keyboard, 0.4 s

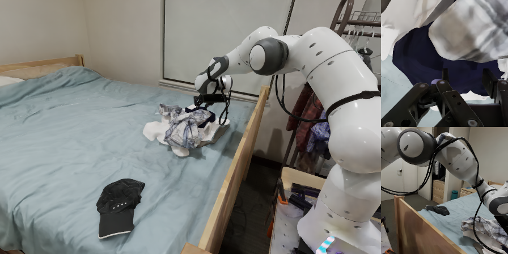R 95 459 1145, -16 91 39, -95 -4 -31, 48. Camera 707, 3 46 89, 100 -6 0

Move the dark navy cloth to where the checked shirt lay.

> a3 f16 w6
